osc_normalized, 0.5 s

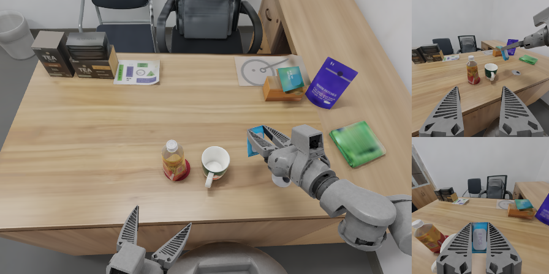R 537 -53 192, 82 31 -48, 30 -95 -10, 42. L 316 206 169, 80 -29 -53, -34 -94 0, 119. Camera 183 145 773, 51 -8 -86, -6 -100 6

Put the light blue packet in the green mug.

[-0.061, 0.330, 0.108, 0.050, -0.320, 0.142, 1.00, 0.000, 0.000, 0.000, 0.000, 0.000, 0.000, -1.00]
